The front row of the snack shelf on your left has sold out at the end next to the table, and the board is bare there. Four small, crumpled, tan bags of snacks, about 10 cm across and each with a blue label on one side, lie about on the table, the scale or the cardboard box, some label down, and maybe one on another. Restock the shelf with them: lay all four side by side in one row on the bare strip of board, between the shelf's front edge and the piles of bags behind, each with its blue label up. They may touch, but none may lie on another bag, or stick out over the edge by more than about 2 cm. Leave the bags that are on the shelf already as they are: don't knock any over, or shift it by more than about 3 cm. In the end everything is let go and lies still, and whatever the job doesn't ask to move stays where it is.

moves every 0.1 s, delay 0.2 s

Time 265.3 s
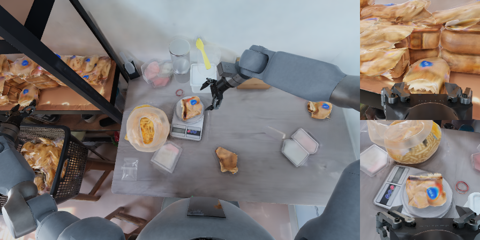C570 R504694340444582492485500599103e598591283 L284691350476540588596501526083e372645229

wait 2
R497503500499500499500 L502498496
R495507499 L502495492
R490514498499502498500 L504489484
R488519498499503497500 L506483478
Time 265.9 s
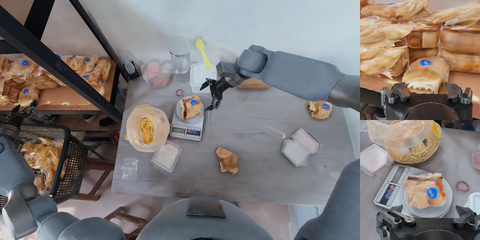C570 R503695340444583491484500599103e597591284 L284691349476540588596500526083e372645226

R484522496499502497500 L507478473
R484525497499502497500 L509476472
R486523497 L508480477
R488519498 L508486484
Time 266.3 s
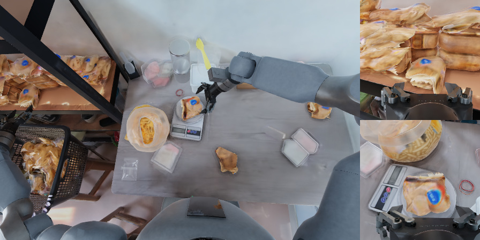C570 R498702339447585492487502599103e593594287 L286685339476540588596500527083e372646213

R492514500499500500460 L505492492
R494510500499500500460 L502496497
R498504501500501500460 L501498499
R500501501500501500460
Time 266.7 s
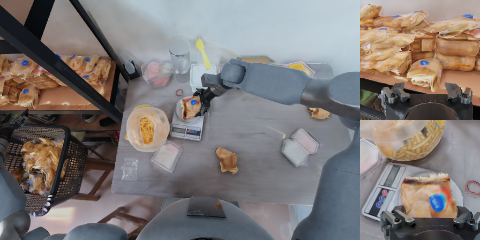C570 R493710338448585491487503599084e588598289 L289680333476540588597500526083e372647204

R500500500500500500460
R500500500500500500460
R501500500500500500460
R501495500 L505496497500501502500
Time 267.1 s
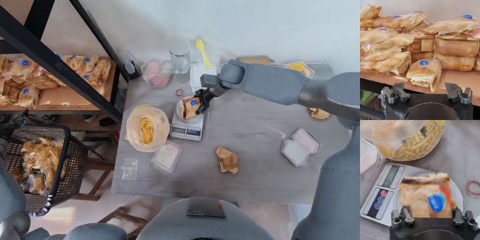C570 R493710338448585491488503599067e588599290 L289680333476540588597500526083e373647203

R500490500 L511493493500503503500
R500478501 L525486486499506505500
R500469501 L536480481499508507500
R498459501 L550476481499512508520
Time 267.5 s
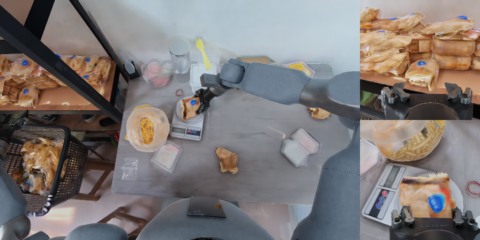C570 R493708337449585491487503599067e588597289 L292678330477540589597503524083e374647199

R496455500 L559474483499515508520
R489454496502497504490 L565475488499517507514
R483455493502495506490 L569478493499518505500
R473458486502492508490 L571481497499519504500
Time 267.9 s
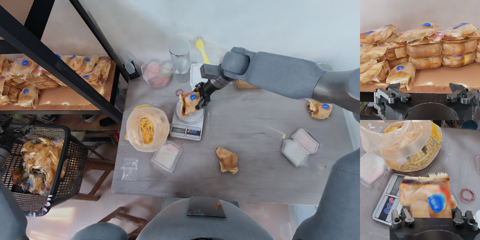C570 R492693337448585491487503599067e590590287 L312669322489539591599513507101e378647185

R465459483504489510490 L570482498499520504500
R460463479504490509490 L570482497499520504500
R457466477505491507490e494497502 L569483497499520503500
R452471474506494503490e488492504 L570483497499520503500
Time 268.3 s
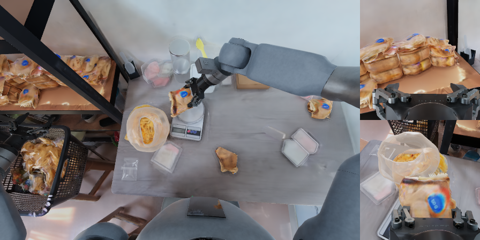C570 R481677332440579487476497597067e591585286 L341662321512541590596518479103e380644177

R452477474507497499490 L570482498498519503500
R457483474507499496490 L571481498499520504500
R463486478507500495490 L571482497499520504500
R476491484504500496490 L570485495499521502500
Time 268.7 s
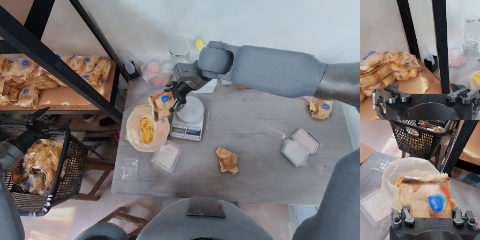C570 R463667323439579491470488595067e586581288 L370655319535544583586520453103e378641176

R485493489503500498490 L571487494499522501500
R494497497 L570495490500524499500
R496497497 L570500487501526497500
R499498499 L564506486501525495500
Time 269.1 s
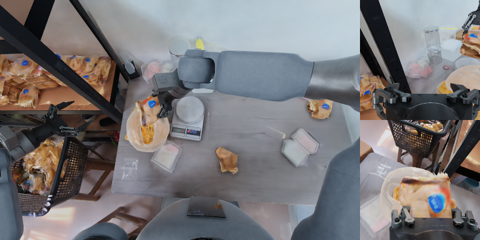C570 R454664318443582497471484594067e579577289 L399649317558545568567521429103e374636181

R499498500 L560507485501525495500
R499498500 L545508488500519496500
Re497493499 L532506491500514497500e488480518
Re497493498 L517504495500508498500e492483510
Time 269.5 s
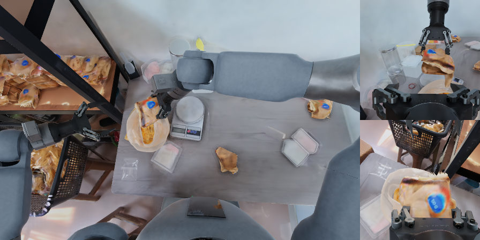C570 R454664318443582497470483594067e579576289 L425651311581540544539519410103e369632189

L506505498499503500500
L501503500
hold
hold
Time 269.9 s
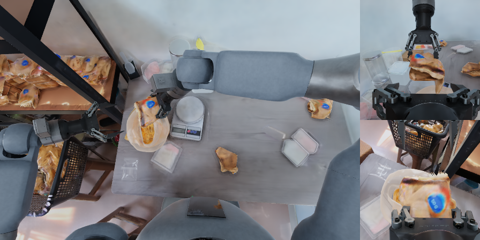C570 R454663318443582497470483594067e578575288 L432652309586537535530519407103e366627193

hold
hold
hold
hold
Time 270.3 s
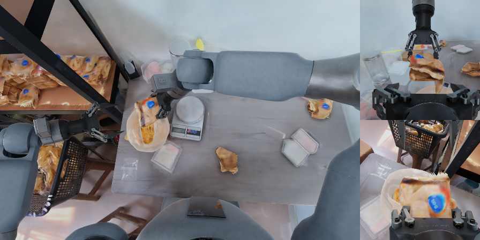C570 R454663318443582497470483594067e578575288 L432652309586538535530518406103e366627193

L504501501
L508503503501499502500
L517506504501499504500
L523508505501499504500
L528510506502500504500
L529512507501500504500
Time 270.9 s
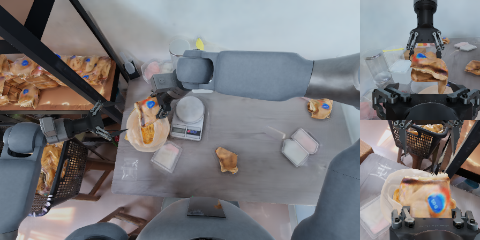C570 R454663318443582497470483594067e578574288 L436653312584540538532521407103e366626194

L527511506
L523511506
L517509505500501500460
L513506503500501500460
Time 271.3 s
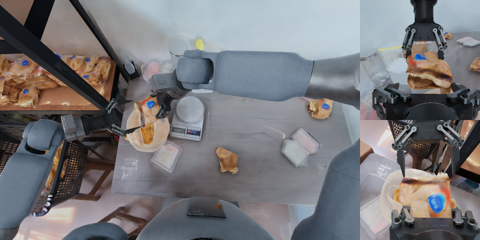C570 R454663318443582497470483594067e578574288 L446658315582543539532523408103e364623198

L508502501501500500460
R498499497 L504499501501500500460
R497498496 L503498500501500500460
R497497496 L503498500501500500460
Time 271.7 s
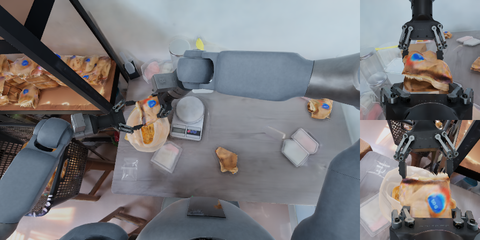C570 R455664319444583498471483594067e578574288 L450661317582543538531523408086e363619202

R497497496 L503498500
R497498496 L502498500
R496498495 L502498500
R496497495 L502498500
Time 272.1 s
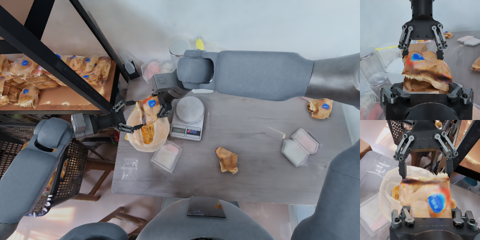C570 R455664319444583498471483594067e578574288 L450661317581543539531523408086e363619201

R497497496 L502498500
R497498496 L502498500
R496498495499499501537 L502498500
R496497495499499501537 L502498500
R497498496499499501531 L502499499
R501501501500500500513
R501501502
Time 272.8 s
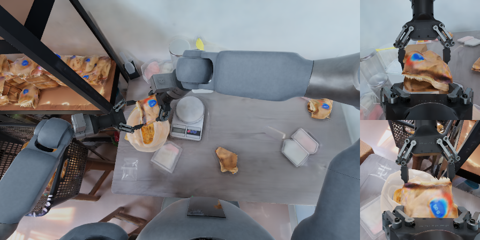C570 R453663317443582497470483594095e578574288 L451661317582543539531524408086e363619201

R501500502
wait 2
R502499501
R503497500
R508489501 L498500500
R513481500 L495500500499499500490
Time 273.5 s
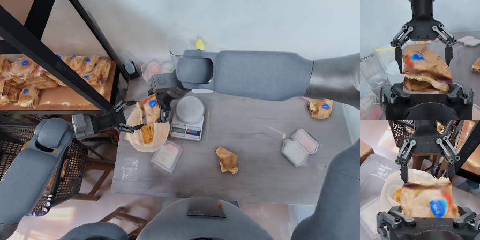C570 R454663318443582496470483594102e579574288 L451661317582543539531524408086e363620201

R522473499500498500500 L481499498500495499490
R528470496500496500500 L468499497500491499490
R536479490501490500500 L453499494499486498490
R542491482501485499500 L442497492500484498490
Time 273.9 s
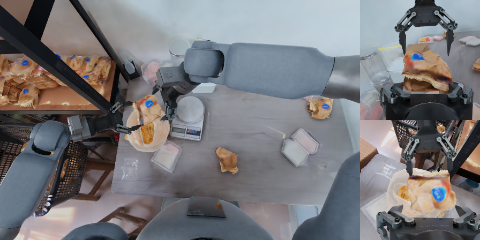C570 R461655317443582494468484593102e584571285 L446661316580542542535524410086e365624196

R549509473500478498500 L434499491500482497490
R552519467500473498500 L430499492500480497490
R554525465499471497500 L428500491500480498490
R554526463499470497500 L429499490500481498490
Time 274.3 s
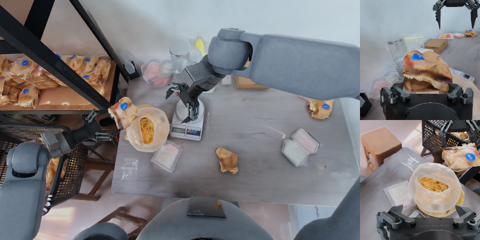C570 R479653308448583481443483581102e595569278 L422660312570540560556522420086e375635178

R553527464500471497500 L429500493499480497490
R552528464501472496500 L429502495499480497490e517514487
R548532466505473494500 L431506503499481497490e511514497
R546535468508473493500 L432509511499481496490
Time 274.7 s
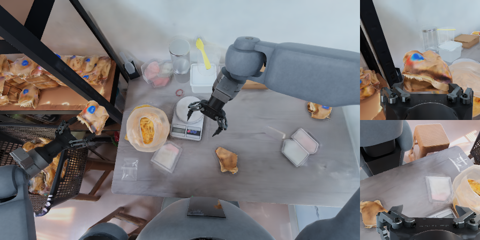C570 R503664294465586462413486548102e602573276 L393660309551538577577519439086e384640167

R542539468511475491500 L434514520498480495490
R539541469514477490500e504496495 L437519526498480495490
R531535471512480491500e502497497 L439521529498481495490
R526529475510483492500 L438521529498481494490
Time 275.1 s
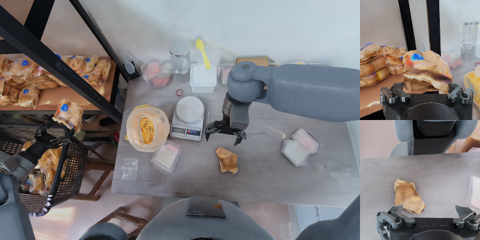C570 R522680284491594468401494511102e605574273 L365664314530537588592514463086e385645169

R517520483507489495500 L438520530498482494490
R510512485503494498500 L439521530498482495490
R504505494 L443520530498484496490
R501502496 L448519529498487496490
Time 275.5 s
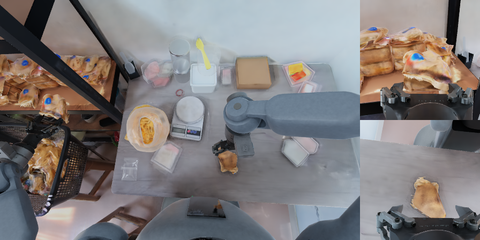C570 R532691277505598481401503490102e606574273 L340673326508538592599506489086e381648180

L455516529499492497490
L460515529499495498490
L468516525499497499490
L475515522
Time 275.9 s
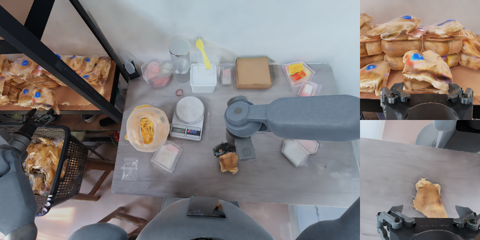C570 R532692276506598482401504489102e606574273 L321680339496540592600501504086e375648195

L483517515
L488517510
L493516505
L496512503
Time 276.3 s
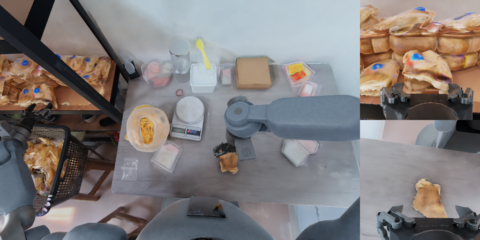C570 R532692276506598481401504489102e606575273 L313686347495540592600501505086e372646207

L498507502500499500518
L500506501500500500518
L499503500500500500515
L499502499500500499506
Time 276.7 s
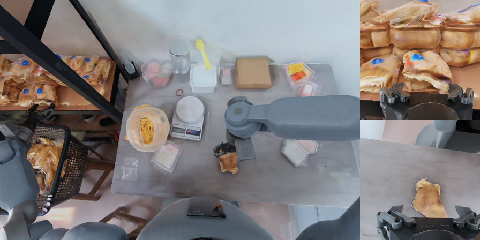C570 R532692275506598481401504489102e606575273 L312690349494540591600501506092e372647210

hold
hold
hold
hold
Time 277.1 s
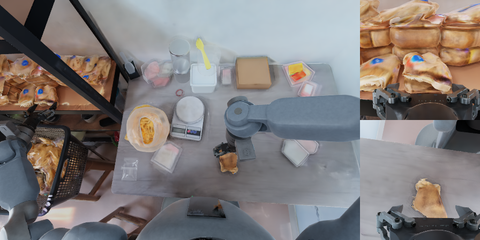C570 R532692275506598481401504489102e606575273 L312691349494540592600501506103e372647210

R500504499 L500498495
R500508498 L500495490
R501516496 L501488481
R501522495501500500500 L502482474
R501527493 L503480470
R501529492500500501500 L504479469
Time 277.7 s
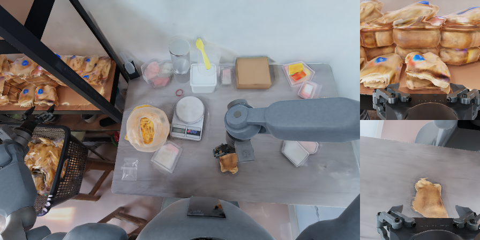C570 R533697275505598482401503490102e606577274 L312688343494540592600500506103e373647204

R502527493 L503484476
R502523494 L502487484
R501516497500500500460 L502493493
R500511498500500500460 L501497498
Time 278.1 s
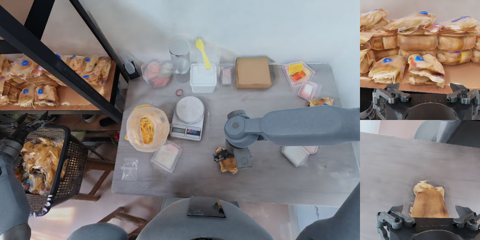C570 R533708272504598483401503490102e606584276 L312681332494540592600500506103e374645194

R500505500500500500460
R500502500500500499460
R500501501500500499460
R500501501500500500460
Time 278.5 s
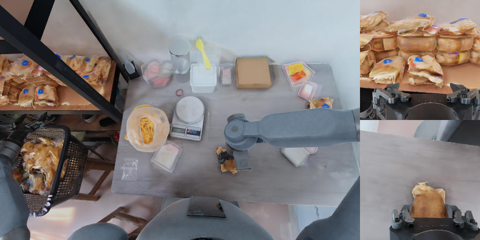C570 R533711272504598483401502490066e606586277 L313680331495540592600500506103e374645192

R500500501500500500460
hold
R500495501 L505496496500501499500
R500490501 L510491492501503498500
R497478502500500503490 L523483485502507496500
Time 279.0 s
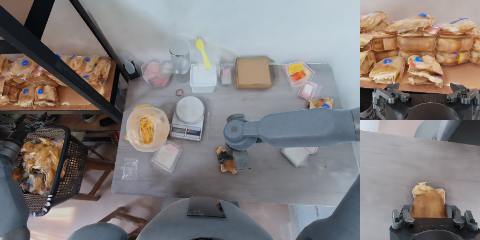C570 R533711272505598483401503490066e606586277 L313680330495540592600500505103e374645191

R493469502501500506490 L532478479503509494500
R486461506503502512490 L544477476503511492500
R479457506504503518490 L555478475503513490500
R474455508505504523490 L562482478503514488500
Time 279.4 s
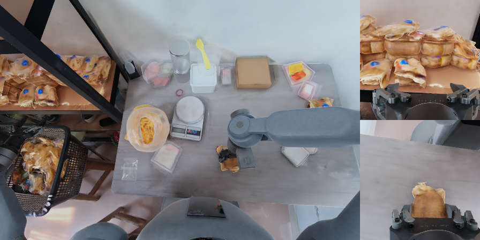C570 R531702272498599483400497491065e611582271 L324673323508537593600493495103e377645185

R471455508505504526490 L565486480503515488500
R470454510506504528490 L567489481503515488500
R470454510506504528490 L567489481503514488500
R470455509505504528490 L568489481503514488500
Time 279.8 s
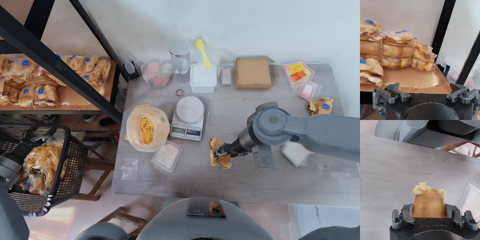C570 R520684276464593490407463496065e626584252 L350666314533530590593476474103e381646176

R470456509505505528490 L569490481502515487500e507495484
R471457508504504527490 L569490481502515487500e504491485
R471459507503503526490 L568492480502515488500
R472462508501502526490 L569491480503515488500
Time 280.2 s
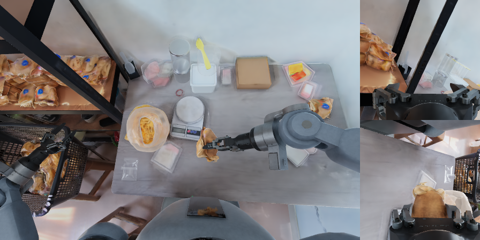C570 R507665280429570500430429497065e636592234 L378661306555517582580461454103e386647170

R473465510499501526490 L569489480503515487500
R473468511498499525490 L568484482503515486500e499492494
R473470510497498524490 L566480483502515486500e494488497
R473470510497498524490 L565476484501515485500
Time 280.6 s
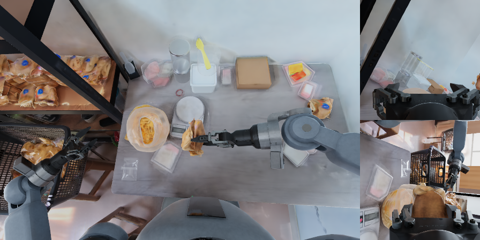C570 R494648283407537502463407497065e636597233 L405657298573502568560450437103e389647166

R472471511497498524490 L563469485502515483500
R472471510496498524490 L562465487502515482500e492499510
R472471510496498524490 L561463488502515482500e488498514
R475474509497498521490 L556469488502514485500
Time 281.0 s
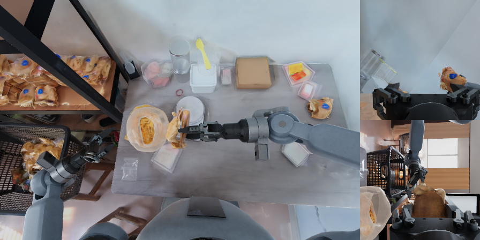C570 R482634287400501498499400501065e631601247 L431646292584481552532441426103e388646167

R478477508498498519490e473512540 L548471489502512486500
R485483507499499514490e477503531 L534478493501509490500
R489492504499499508490 L524485495501506494500e490497513
R495495503500499504490 L511493498501503497500e490493508
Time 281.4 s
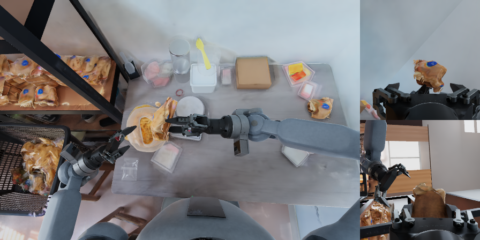C570 R472623290405470496529405506065e622608263 L452633288585462536505439421103e385648172

R498498501 L504499499
R500498501
R500497499
R499497499
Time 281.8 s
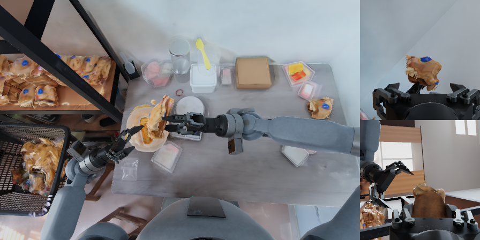C570 R471622291406466496534406507065e618609267 L457631287585458532500439421103e383647175

R499498499
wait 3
L504499501
L508497503499500501500
L516493506
L522490507499502501500e491496513
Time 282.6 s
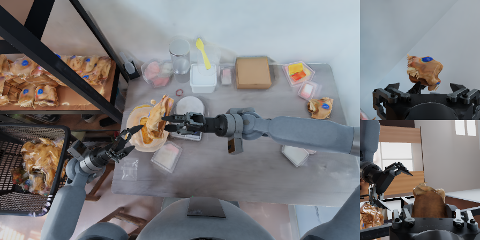C570 R470622291406466495534406507065e618609267 L457631288585458532500439421103e382647176

L527488507e489496517
L529488508499502502500
L527488507
L525488505
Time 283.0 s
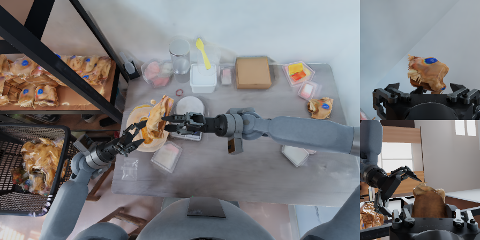C570 R470622291406466495534406507065e618609267 L466627292586461532500437422103e379647181

L519491503501501500460
L514492502501500500460
L508496502500500500460
L505499500500500500460
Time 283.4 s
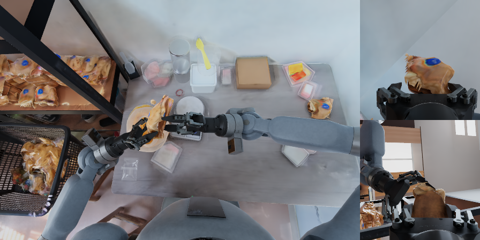C570 R470621291406465495534406507065e618609267 L474623294587461531500437422085e379649186

R499502498 L503500499500500500460
R499502498 L503500499500500501460e497496502
R499502498 L503500499e496496502
R499502497 L503501498
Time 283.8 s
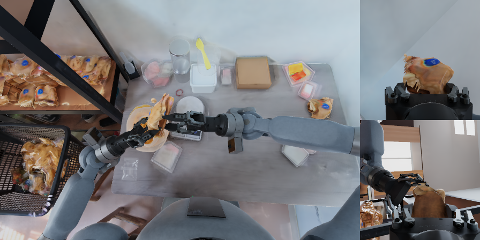C570 R471621292406465496535407507065e618609267 L475622295586461532500438422075e378649187

R499503497 L503501498
R499503497 L503501498
R499502497 L503501499
R499502497 L503501499
R499503497500500499536 L503501498
R499503497500500499536 L503501498
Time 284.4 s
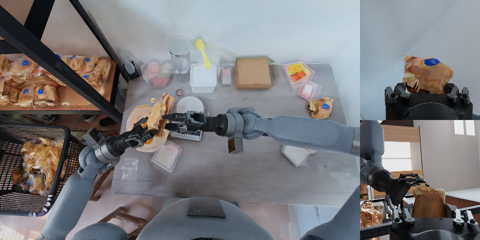C570 R471621292407465496535407507065e618609267 L475622295586461532500438422075e378648187

R499502498500500499530 L502500498
R500502502500500500512
R501501502
R500501502
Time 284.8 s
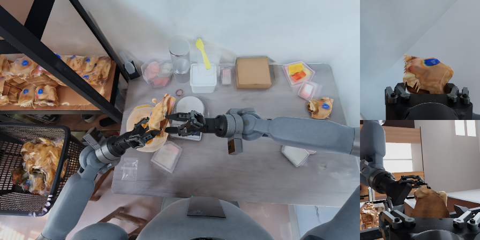C570 R470621291406465495534406507098e618609267 L476623295587461531500437422075e378648187

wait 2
R502501500
R504502500
R513505501 L498501500
R522508502e508488492 L496502500499499501490
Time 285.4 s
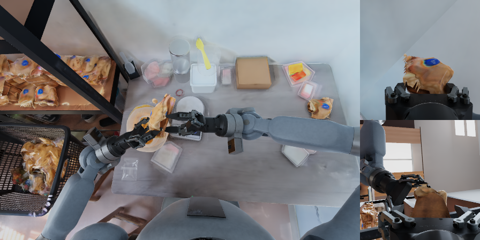C570 R471621291406465495534406507099e618609267 L476623294587461531500437422075e378648187

R535514505499502498500e514485483 L483507501498496504490
R543518505498503497500 L472511501498493506490
R550522510495507495500 L456517501497489509490
R552525511492509492500 L444521501496486512490
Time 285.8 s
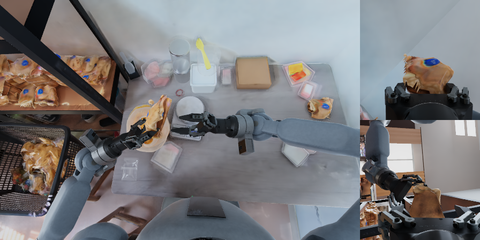C570 R482626291406466496533406507099e623606261 L472624295587465535506436423075e378645182

R555526513489512489500 L436524502495484514490e513472456
R556527515486515487500e525484433 L434526501495484515490e513471461
R557527516485517486500e520488426 L433527501495484515490
R557526515486517486500 L432526501495483514490
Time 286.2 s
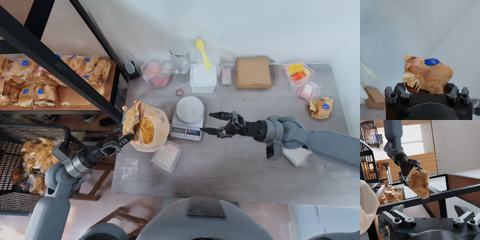C570 R504638297403481514521404517099e634602239 L449633295583483553532436430075e383636166

R557525515486516487500 L432525501496483514490
R556525515486516487500 L432525501496484514490e508475481
R557525516486517486500 L431524501495484514490e505474485
R557524517486517486500 L431526500494483515490
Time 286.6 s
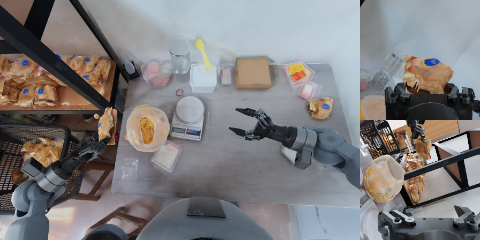C570 R528652304408509539506407536099e639601209 L422643295570504571560442445075e389629154

R557524517486516486500 L432524503495483515490
R557525517487516485500 L434523506495484514490
R558526517487517485500 L437521516495485515490
R558527517486517486500 L440521524494485515490e484491512
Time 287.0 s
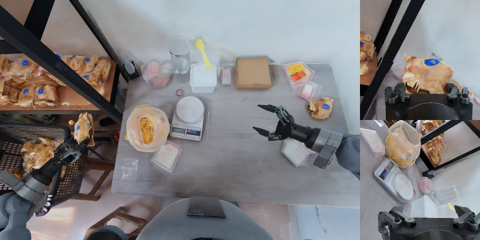C570 R552664311425538554498417555099e637606190 L395654296549523584582454466075e391623150

R559527516485517486500 L445518534493486515490e475490522
R559527516485516485500 L448518540492487515490
R557526517486515485500 L450516544492487515490
R558526517485516486500 L449516544492487515490
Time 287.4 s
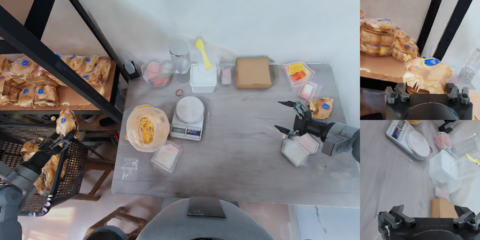C570 R577677317451565558497432573099e637606188 L370663307522541589595472489075e384620157

R558523517484514488500 L454518543493488513490
R557520517484512489500 L457520543494489512490e471485549
R559515518484510491500 L467522541495492509490e474483549
R558512517483509494500 L475524539496495506490
